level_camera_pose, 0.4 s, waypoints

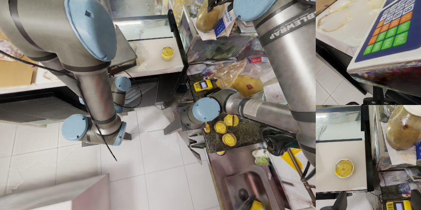R 282 326 540, -7 88 47, 99 0 15, 87. L -340 731 387, -68 64 36, 66 30 69, 0. Camera 746, 7 95 31, 100 -7 0
R570581385493588547599500515087 L415683347432564536566530569000

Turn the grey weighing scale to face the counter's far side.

R570581385493588547599499515088 L409683348433564538568532566000
